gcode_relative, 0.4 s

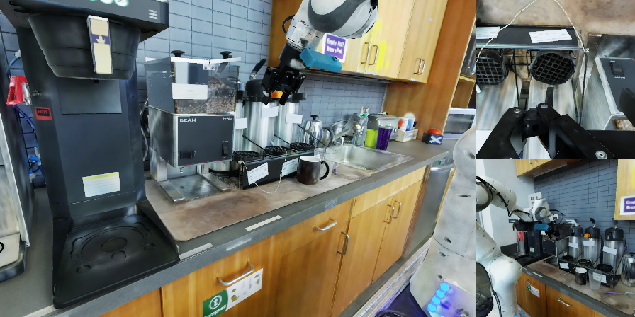R 483 70 318, 44 3 -90, 0 100 3, 70. Camera -27 610 350, 75 -60 -28, -62 -78 4

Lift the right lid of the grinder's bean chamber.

G91 G1 X33.2 Y51.8 Z88.3 A-6.3 B-21.1 C5.2 S64.9
